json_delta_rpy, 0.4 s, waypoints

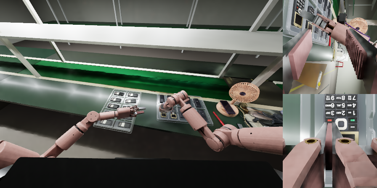R 549 -173 47, 42 -4 -91, -10 -100 0, 0. L 477 -2 169, 36 -90 -25, 9 -24 97, 38. Base. Camera 63 -2 761, 70 2 -71, 2 -100 -1

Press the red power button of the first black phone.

{"right": {"position": {"x": 26.5, "y": -4.9, "z": -7.0}, "rotation": {"roll": 0.0, "pitch": -0.1, "yaw": 0.4}}, "left": {"position": {"x": 0.0, "y": -0.2, "z": 0.2}, "rotation": {"roll": -0.2, "pitch": -0.2, "yaw": -0.3}, "grip": 0.49}}
